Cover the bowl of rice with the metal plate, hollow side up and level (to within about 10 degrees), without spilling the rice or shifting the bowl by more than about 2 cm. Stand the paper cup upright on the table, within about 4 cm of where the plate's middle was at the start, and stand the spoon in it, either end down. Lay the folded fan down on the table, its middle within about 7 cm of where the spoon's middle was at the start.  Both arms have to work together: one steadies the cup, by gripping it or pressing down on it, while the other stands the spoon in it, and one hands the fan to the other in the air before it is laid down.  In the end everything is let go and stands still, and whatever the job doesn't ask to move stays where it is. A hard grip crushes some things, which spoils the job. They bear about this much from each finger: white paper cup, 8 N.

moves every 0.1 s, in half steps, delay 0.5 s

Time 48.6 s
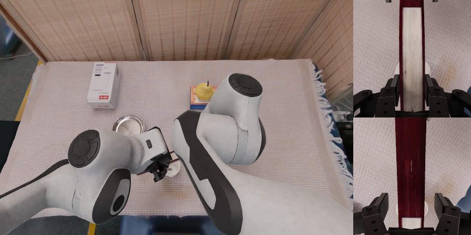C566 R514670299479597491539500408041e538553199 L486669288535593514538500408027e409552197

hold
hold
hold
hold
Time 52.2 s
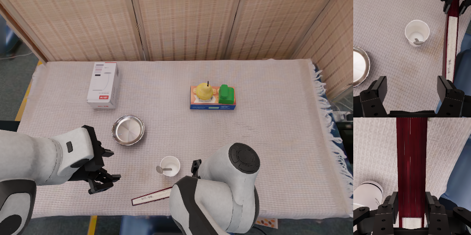C566 R511694269475597496524502403030e540553191 L454645279536592514540498408060e388566161

R503530514 L494500504
R501522510
R502522506
R504524504
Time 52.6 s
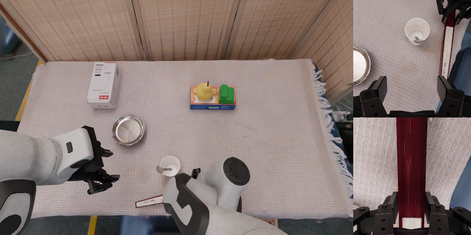C566 R512709268476597494522500403030e532555206 L453645279535592514539499408060e388566161

R504524504
R506524504
R506520506
R506518506
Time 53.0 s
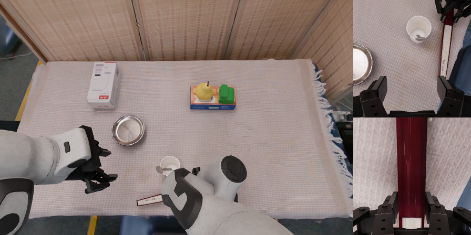C566 R511711269476597494522500402030e530556210 L452646279535593514538500408060e388566160

R506518506
R506518504
R504516502
R502512502
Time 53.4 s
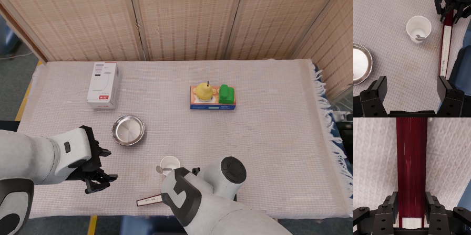C566 R511712269476597494522500403030e529557211 L452646279535593514538500408060e388566160

R500506502
hold
hold
hold
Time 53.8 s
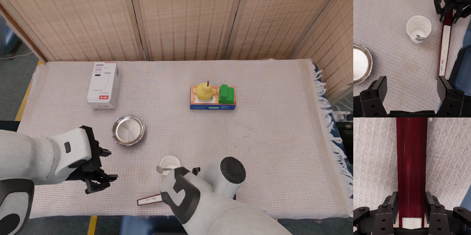C566 R512714269478597495522500402030e528557212 L452646279535593514538500408060e388566160

hold
hold
hold
R500498498500500502520
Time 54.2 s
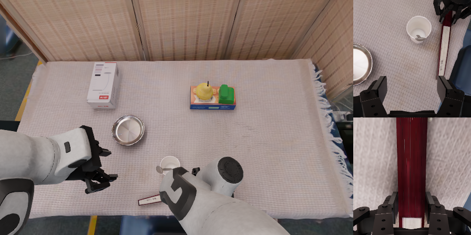C566 R512715270479598495522500402030e527558214 L452645279535593514538500408060e388566160

R500498498500500502520
R500498498500500502520
R500498498500500500516
hold
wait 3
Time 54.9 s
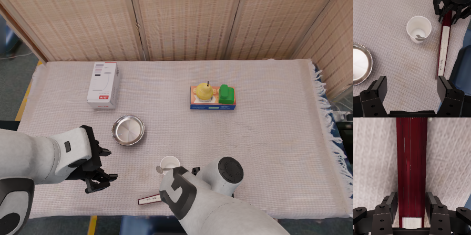C566 R512715270478598495522500402046e527558214 L452645279535593514538500408060e389566161

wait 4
R506474500
R512448503
R529408514
R543374520
R560358531500504506500
R574356540502506506500
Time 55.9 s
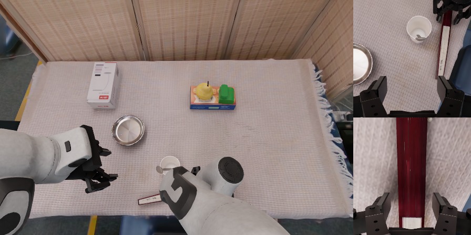C566 R512715270479598495522500403050e528557212 L452645280535593514538500408060e389566161

R576376544502506504500
R569400548
R556432539
R544454531496504496500
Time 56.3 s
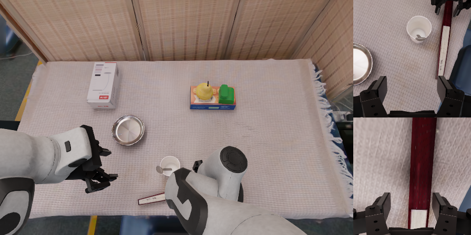C566 R516702275480598494524499403050e535554203 L452645280535593514538500408060e389566161

R529478518494504496500
R522490507494504496500
R518498501494504496500
R518502499494504494500
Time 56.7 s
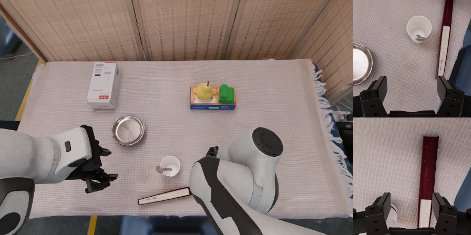C566 R526684282476597497523503403050e543552190 L452645280535593514538500408060e389566161

R518502499494504494500
R518502499494504494500
R514500501
R510500503
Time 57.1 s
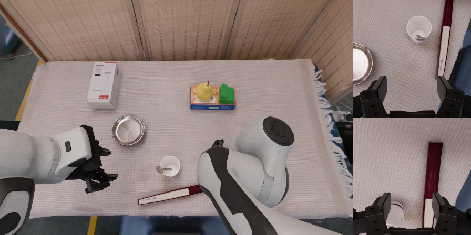C566 R527681284476597497523503403050e544552189 L452645280535593514538500408060e389566161

R506502504
R502504502
R500504502
R500504500
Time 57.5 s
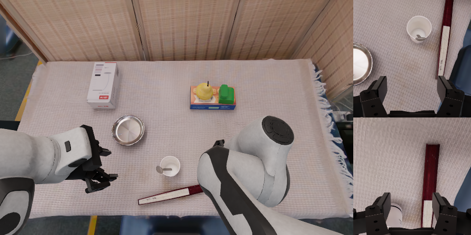C566 R529681284478597496522501402050e544552189 L452645280535593514538500408060e389566161

hold
hold
hold
hold
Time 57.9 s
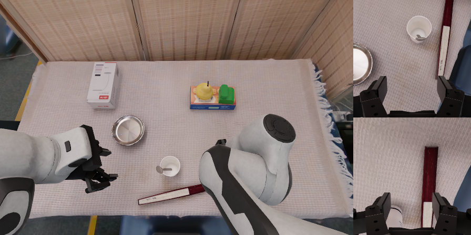C566 R530681284478597495521500402050e544552189 L452645280535593514538500408060e389566161

hold
hold
hold
hold
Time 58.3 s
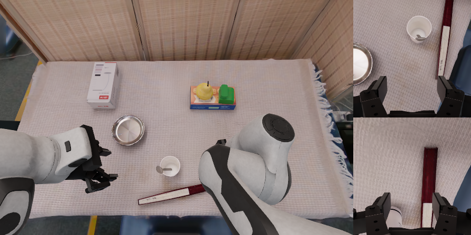C566 R530681284478598495521499402050e544552190 L452645280535593514538500408060e389566161

hold
hold
hold
hold
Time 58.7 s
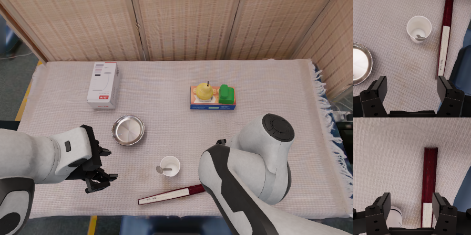C566 R530681284479598495521499402050e544552190 L452645280535593514538500408060e389566161

hold
hold
hold
hold
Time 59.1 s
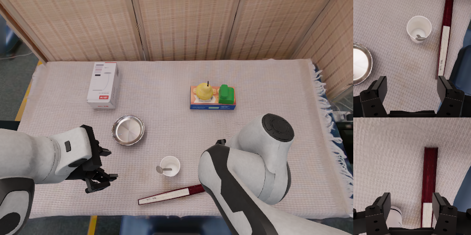C566 R530681284479598495521499402050e544552190 L452645280535593514538500408060e389566161

done
